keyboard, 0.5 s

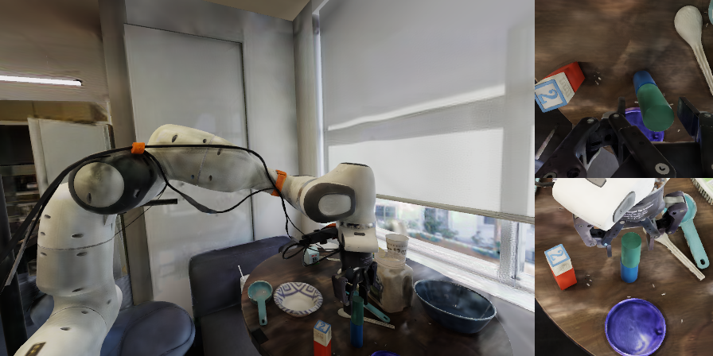R 199 367 499, 0 100 1, 85 0 52, 57. Camera 471, 0 9 100, 100 5 0

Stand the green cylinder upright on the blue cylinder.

> s1 z13
